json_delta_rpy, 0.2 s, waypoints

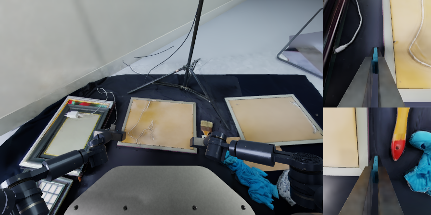R 512 -241 29, 24 2 -97, -10 -99 -5, 0. L 614 277 32, 59 -4 -81, -10 -99 -3, 0. Base. Camera 152 -1 921, 59 -1 -81, 0 -100 1

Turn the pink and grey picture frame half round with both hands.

{"right": {"position": {"x": -0.6, "y": 0.8, "z": -1.6}}, "left": {"position": {"x": -0.1, "y": -0.5, "z": -1.9}}}
